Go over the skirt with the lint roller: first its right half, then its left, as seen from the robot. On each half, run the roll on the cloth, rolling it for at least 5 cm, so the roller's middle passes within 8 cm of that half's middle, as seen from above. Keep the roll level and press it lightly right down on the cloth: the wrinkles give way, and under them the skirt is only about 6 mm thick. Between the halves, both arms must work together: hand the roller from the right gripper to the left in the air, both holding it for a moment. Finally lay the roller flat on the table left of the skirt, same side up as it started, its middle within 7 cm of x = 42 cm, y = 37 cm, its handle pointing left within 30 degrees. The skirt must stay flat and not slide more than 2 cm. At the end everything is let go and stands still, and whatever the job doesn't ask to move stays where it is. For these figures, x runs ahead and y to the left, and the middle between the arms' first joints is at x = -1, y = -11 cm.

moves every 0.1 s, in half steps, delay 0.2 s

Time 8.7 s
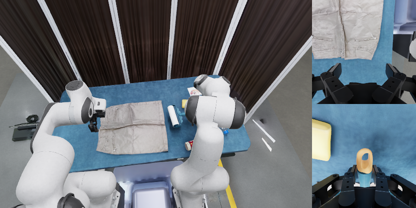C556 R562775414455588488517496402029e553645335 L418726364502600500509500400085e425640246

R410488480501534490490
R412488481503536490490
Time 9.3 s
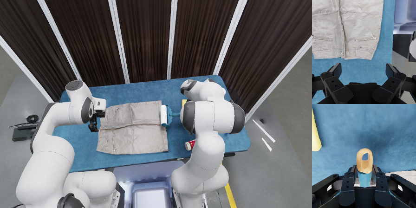C556 R544773409462592494495492400029e548639325 L418726364502600500509500400085e425640246

R406488480505542493490
R414488481503540492490
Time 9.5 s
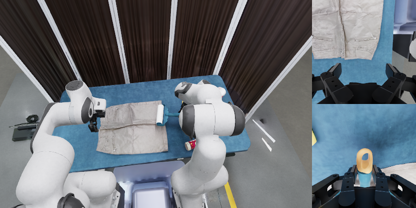C556 R537773408465594497486492401029e546637321 L418726364502600500509500400085e425640246

R412488481503540492490
R412486481503542490490
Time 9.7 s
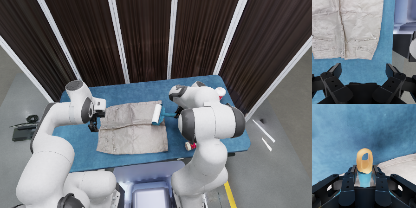C556 R532772407467594500478492403029e545636318 L418726364502600500509500400085e425640246

R418486481503538490490
R418486479504538488490 L512504504498490502500
